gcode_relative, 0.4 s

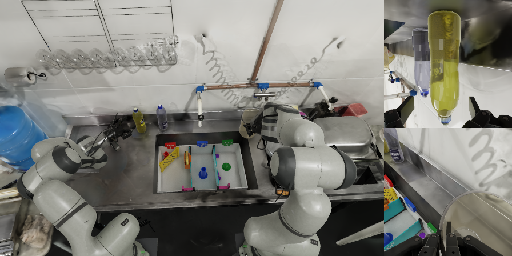R 609 -329 182, 61 44 -66, 67 -73 14, 8. L 699 338 140, 64 -76 0, 76 64 -1, 86. Camera -122 16 1250, 56 -3 -83, -5 -100 0

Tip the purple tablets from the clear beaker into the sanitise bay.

T1 G91 G1 X18.5 Y-12.1 Z-8.1 A0.5 B0.2 C-0.2 S0.0
